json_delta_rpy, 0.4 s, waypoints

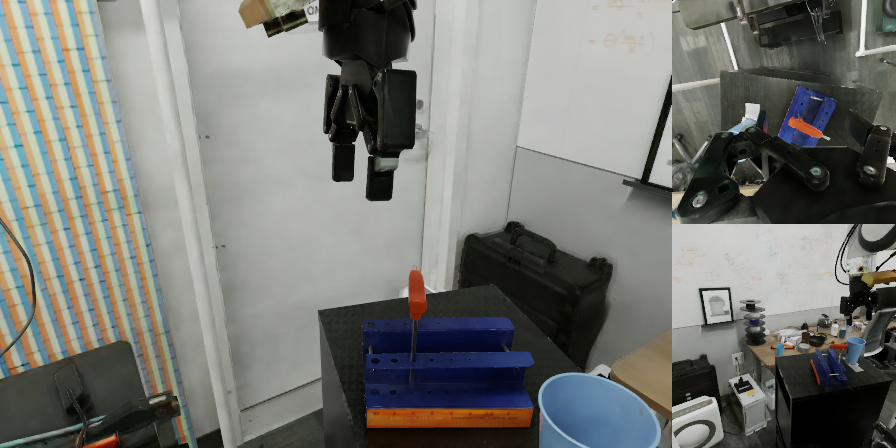R 415 38 295, -14 -11 -98, 15 98 -13, 88. Camera 212 -309 445, 42 81 -41, 88 -47 -3

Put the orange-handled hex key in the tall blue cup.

{"arm": {"position": {"x": 21.8, "y": -2.2, "z": -7.8}, "rotation": {"roll": 1.6, "pitch": -0.8, "yaw": 11.1}}}
